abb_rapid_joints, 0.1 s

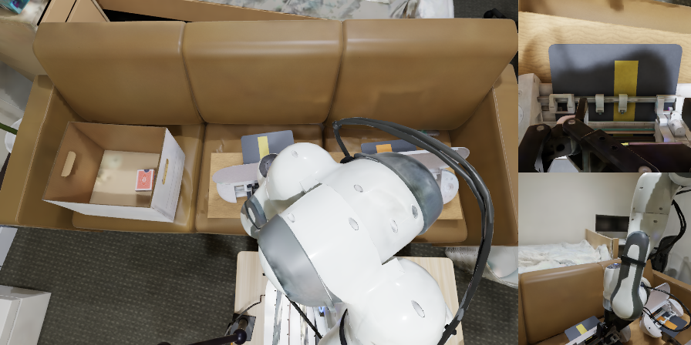R joints 29 27 2 -151 6 178 19, 346 195 250, -1 0 -100, -12 99 0, 88. Camera 155 203 1242, 26 4 -96, 0 -100 -4
MoveAbsJ [28.8,27.0,2.5,-151.2,5.5,177.7,19.5], vmax, fine, tool0;
g_MoveTo 88.4;

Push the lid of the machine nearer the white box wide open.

MoveAbsJ [29.1,26.5,2.1,-151.0,5.4,176.9,19.5], vmax, fine, tool0;
g_MoveTo 84.8;
